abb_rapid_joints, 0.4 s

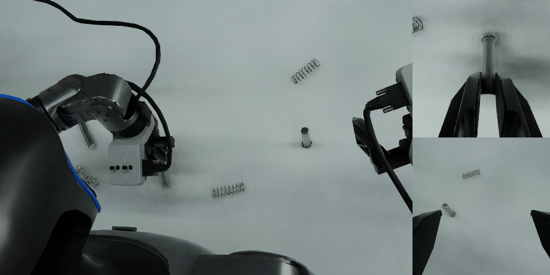R joints 1 -47 -51 -38 25 79 62, 224 -267 187, 70 35 -62, 40 -92 -8, 82. L joints -66 49 -65 0 14 -38 -81, 208 70 50, -18 -9 -98, 0 100 -9, 12. Camera -3 -198 708, 34 26 -90, 9 -96 -25
T_ROB_R: MoveAbsJ [0.8,-47.1,-51.5,-37.9,25.1,79.4,62.2], vmax, fine, tool0;
T_ROB_R: g_MoveTo 81.8;
T_ROB_L: MoveAbsJ [-66.2,49.2,-65.4,-0.3,13.9,-37.6,-80.7], vmax, fine, tool0;
T_ROB_L: g_MoveTo 11.7;

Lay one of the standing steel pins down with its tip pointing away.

T_ROB_L: MoveAbsJ [-68.4,44.8,-72.4,12.6,17.2,-44.1,-71.6], vmax, fine, tool0;
T_ROB_L: g_MoveTo 0.0;
